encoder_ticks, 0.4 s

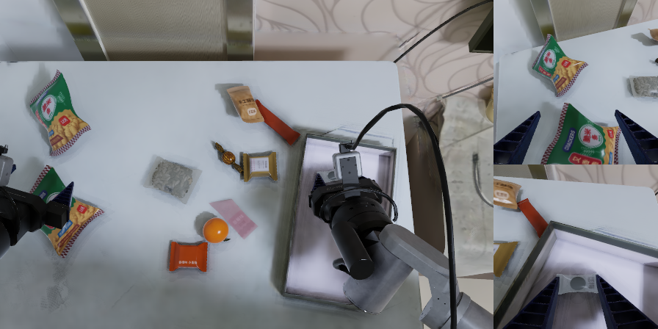R joints -25 -52 41 -115 -10 54 -35, 470 -192 14, 76 15 -63, 19 -98 0, 51. L joints -2 29 22 -127 48 74 102, 431 309 120, 76 -24 -60, -30 -96 0, 103. Camera 133 -31 1027, 33 0 -94, 0 -100 0
1761,1458,2513,736,1934,2667,1647,51,2023,2380,2303,606,2593,2894,3212,103

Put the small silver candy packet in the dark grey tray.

1761,1462,2514,738,1939,2665,1648,46,2023,2380,2303,606,2593,2894,3212,103
